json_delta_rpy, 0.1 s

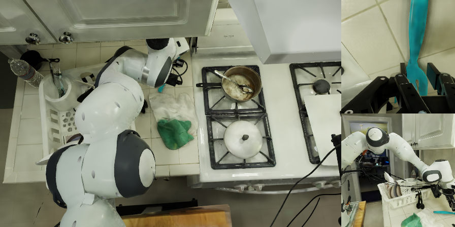R 745 -129 52, 27 -11 -96, 40 92 0, 36. Camera 254 -98 975, 28 -2 -96, -8 -100 0

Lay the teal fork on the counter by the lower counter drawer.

{"arm": {"position": {"x": -11.4, "y": -0.6, "z": 7.8}, "rotation": {"roll": -0.7, "pitch": -1.8, "yaw": 0.2}, "grip": 0.40}}
